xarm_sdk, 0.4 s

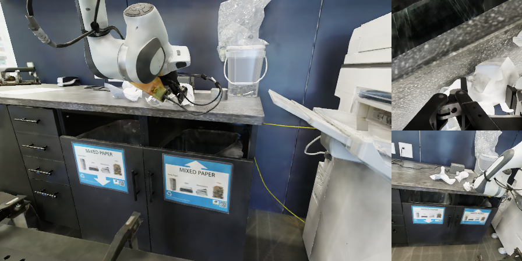R 714 1 37, 72 1 -69, 32 88 34, 47. Camera 6 -239 150, 93 21 -31, 23 -97 1
arm.set_servo_cartesian([713.7, 1.4, 36.8, 153.7, 39.7, 142.8])
arm.set_gripper_position(448)

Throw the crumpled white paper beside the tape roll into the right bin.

arm.set_servo_cartesian([713.6, 3.7, 38.1, 154.3, 39.7, 143.7])
arm.set_gripper_position(0)
